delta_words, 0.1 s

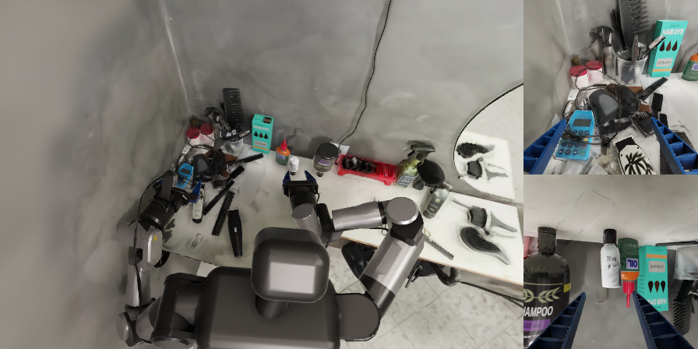R 154 970 602, -1 41 91, -100 5 -3, 59. L -253 965 567, 31 27 91, 95 0 -32, 101. Camera 1081, 2 85 52, 100 -2 0

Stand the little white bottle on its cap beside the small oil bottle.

R up 7 near 9 tipaway 0 close 1
